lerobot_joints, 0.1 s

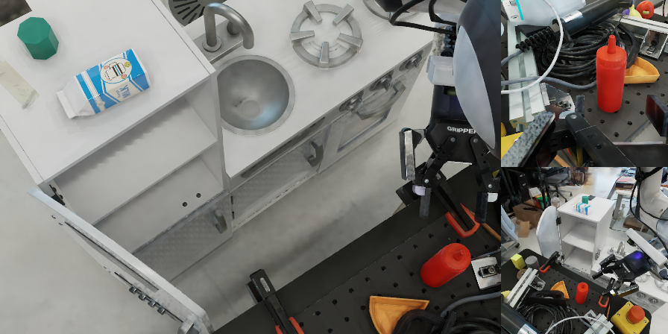R joints -3 44 -23 -113 21 85 -5, 295 -90 -28, -74 54 -39, 59 80 -1, 62. Camera 228 231 760, 29 -17 -94, -51 -86 0
{"j1.pos": -2.9, "j2.pos": 43.8, "j3.pos": -23.0, "j4.pos": -112.7, "j5.pos": 21.0, "j6.pos": 84.9, "j7.pos": -5.2, "grip.pos": 71}

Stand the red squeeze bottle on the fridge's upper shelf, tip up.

{"j1.pos": -3.4, "j2.pos": 43.3, "j3.pos": -22.5, "j4.pos": -112.9, "j5.pos": 21.0, "j6.pos": 84.8, "j7.pos": -5.4, "grip.pos": 72}
